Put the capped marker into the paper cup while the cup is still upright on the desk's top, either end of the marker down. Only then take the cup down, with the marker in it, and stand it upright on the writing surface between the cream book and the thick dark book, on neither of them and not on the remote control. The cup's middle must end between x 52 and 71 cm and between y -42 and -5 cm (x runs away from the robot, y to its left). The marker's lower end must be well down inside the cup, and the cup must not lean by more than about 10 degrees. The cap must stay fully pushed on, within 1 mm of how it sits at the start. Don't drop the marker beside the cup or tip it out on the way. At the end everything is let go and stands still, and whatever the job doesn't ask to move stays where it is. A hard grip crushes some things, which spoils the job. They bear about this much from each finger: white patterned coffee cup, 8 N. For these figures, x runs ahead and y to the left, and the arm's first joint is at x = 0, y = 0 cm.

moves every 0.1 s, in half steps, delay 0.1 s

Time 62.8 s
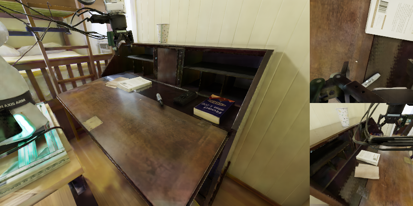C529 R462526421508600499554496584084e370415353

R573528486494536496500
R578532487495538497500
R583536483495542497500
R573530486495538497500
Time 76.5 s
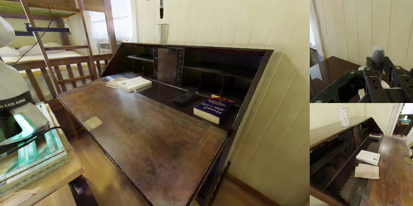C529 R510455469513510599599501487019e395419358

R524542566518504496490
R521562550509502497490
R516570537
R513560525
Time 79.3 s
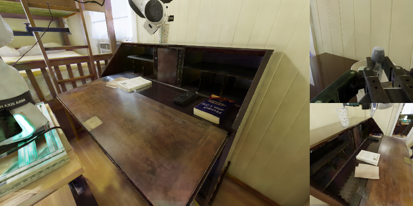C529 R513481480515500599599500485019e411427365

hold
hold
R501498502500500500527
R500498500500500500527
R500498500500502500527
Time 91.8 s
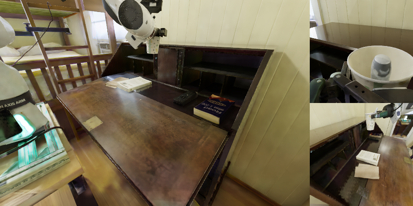C529 R499503441517515597598503483083e396419354

R522580478506496492500
R520562483506496494500
R523568480506496494500
R525570479506496492500
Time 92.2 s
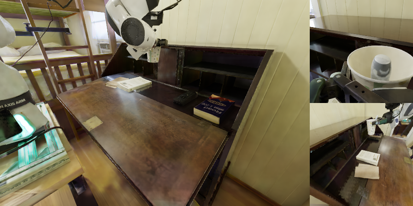C529 R500513437516515597598503483083e403422355

R528580478506496492500
R527560485506496492500
R529566486506496494500
R529572486506496494500
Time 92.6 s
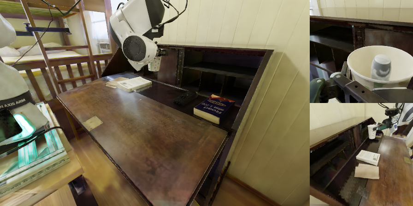C529 R501524434517516597598503483083e410425356

R528578484506496492500
R527588485508496491500
R525590487508496491500
R525584492508496493500
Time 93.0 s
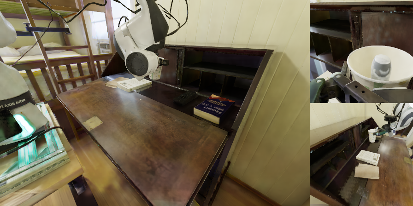C529 R502536431516516597599503483084e418430356

R524574496508496493500
R523558499508496493500
R522546501508498491500
R520536502508498491500
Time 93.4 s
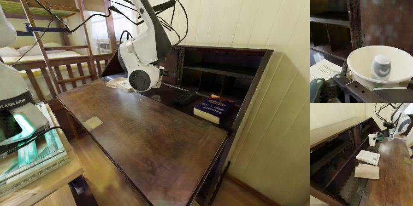C529 R503547430515516597599503484084e426437357

R518526503508498491500
R520522502508498491500
R519512500508500493500
R517512501508500493500
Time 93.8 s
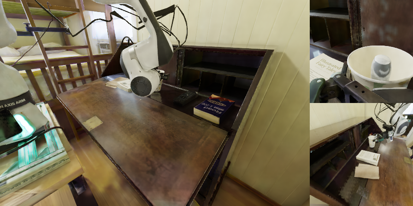C529 R503552430515516598599503484084e429440358

R517514501508500493500
R517516501508500493500
R517514501508500491500
R517510501509500491500
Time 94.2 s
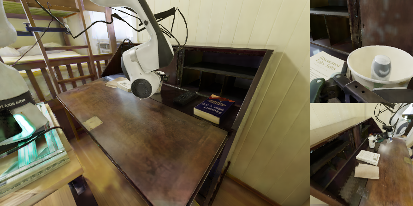C529 R503554430515517597599503484084e430441358

R517504501510500492500
R517500501510500492500
R517500501508500493500
R517500501508500493500
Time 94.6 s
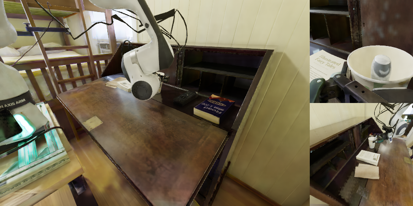C529 R503555430515516598599503485084e431442358

R515502501506500494500
R511502503505500496500
R506500504
R501500504
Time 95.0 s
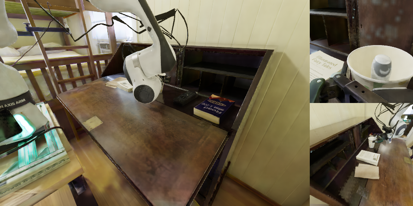C529 R505555429515513598599500485084e433444357

R499498504
hold
hold
hold
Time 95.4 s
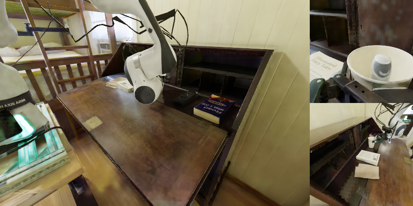C529 R505555430515512598599500485084e434445357

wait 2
R499506496496502501500
R499514496494502500500
R498532494488502502500
R497548491482502502500
R495560491478500503500
R492566494476500504500
R488568496476498504500
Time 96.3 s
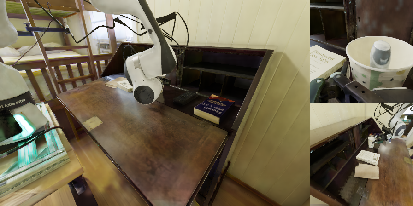C529 R506559428516517597599500484084e434445357

R487568494476496504500
R484554478480496503500
R482540464484496501500
R482528447487496500500
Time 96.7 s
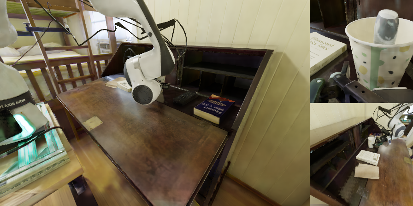C529 R505566427516525596599501483084e434446358

R479520437491496499500
R476508422494496500500
R472492410
R472484423
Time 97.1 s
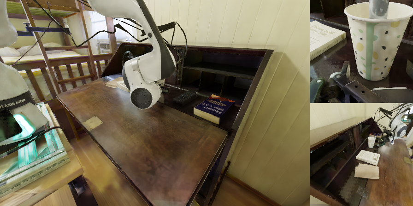C529 R504569418516529594599500484084e435446356

R472452423
R468426424
R468402424
R466386423
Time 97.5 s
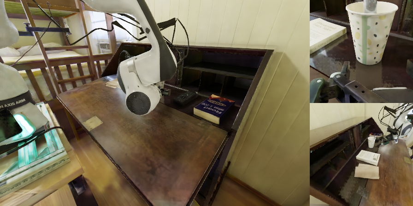C529 R503566406515529595599499484084e433443352

R466400437
R468418454
R468448475500500506500
R472470491500498506500
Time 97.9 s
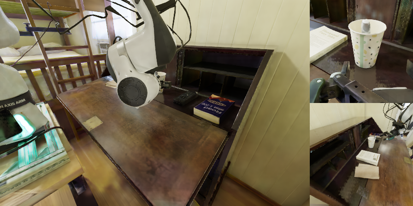C529 R502553397516529594599497484084e425435348

R474484498500498506500
R477490499500498506500
R480490498500498506500
R480488498500498506500
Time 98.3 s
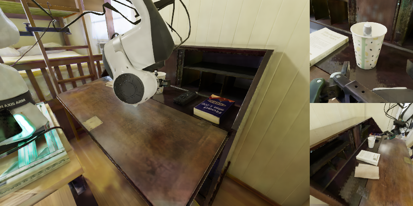C529 R501552396516529594599497484084e423434348

R485488499
R491490497
R494492500
hold
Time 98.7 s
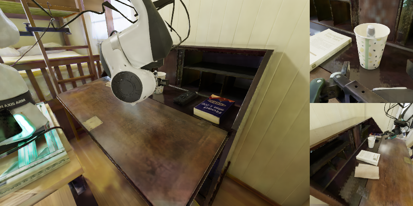C529 R499550396515529595599500484084e422433347

hold
R501504504
R503504501
R504504499
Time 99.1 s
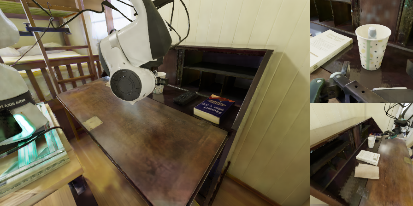C529 R498550396515529595599500485084e421432348

R504504499
R504504499
R504504499
R502504499
R502504499
R502504499
R502504499
R502504499
R502504499
R502504499
R503504501
R504504501
R504502501
R504500501
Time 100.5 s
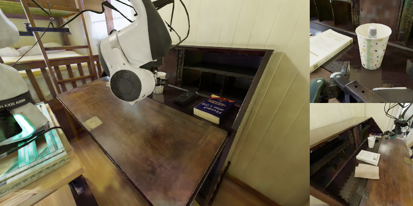C529 R498550396514529595599500485084e422432348

R504500501
